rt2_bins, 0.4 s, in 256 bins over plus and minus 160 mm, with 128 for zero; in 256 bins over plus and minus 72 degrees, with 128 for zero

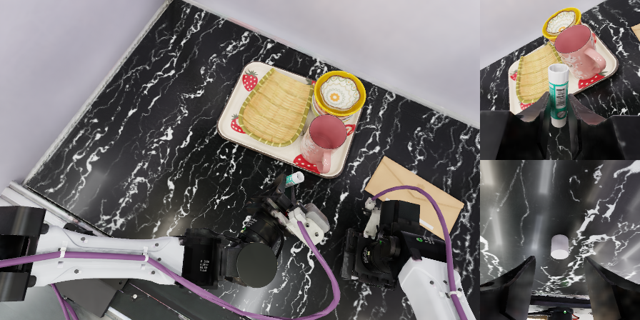R 246 -242 32, -2 0 -100, 26 -97 0, 55. L 311 -10 199, 98 -15 -13, -19 -89 -42, 19. Camera 148 1 766, 28 15 -95, 47 -88 0

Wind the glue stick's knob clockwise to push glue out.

0 135 123 154 137 117 145 95 128 121 128 154 117 124 255
